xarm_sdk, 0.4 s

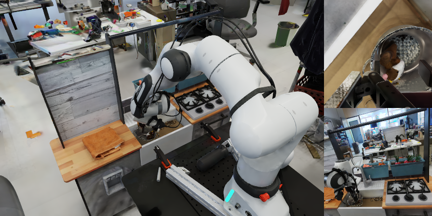R 635 42 85, 4 10 -99, 72 69 10, 60. Camera -240 464 1072, 66 -39 -64, -51 -86 0
arm.set_servo_cartesian([635.3, 41.5, 84.5, 174.5, -2.4, 134.3])
arm.set_gripper_position(568)

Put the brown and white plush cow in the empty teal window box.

arm.set_servo_cartesian([641.6, 47.9, 44.5, 171.7, -3.0, 132.7])
arm.set_gripper_position(564)
